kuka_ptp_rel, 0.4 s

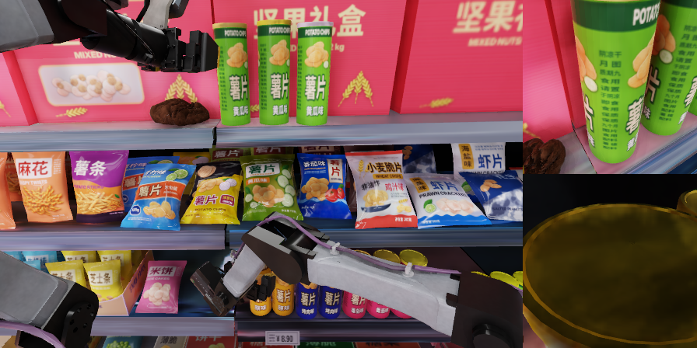R joints 55 186 125 2 76 57, 427 48 -180, 87 -46 -20, -47 -88 1, 93. L joints -18 63 76 -27 12 3, 328 139 418, 84 -48 -24, -50 -87 1, 92. Camera -238 -4 427, 92 4 -40, 3 -100 -3

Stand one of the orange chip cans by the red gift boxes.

R: PTP_REL {A1 0.04, A2 0.04, A3 0.02, A4 -0.19, A5 0.04, A6 0.23}
L: PTP_REL {A1 0.10, A2 0.02, A3 0.12, A4 -0.08, A5 -0.06, A6 -0.17}
L: GRIP(93.0)
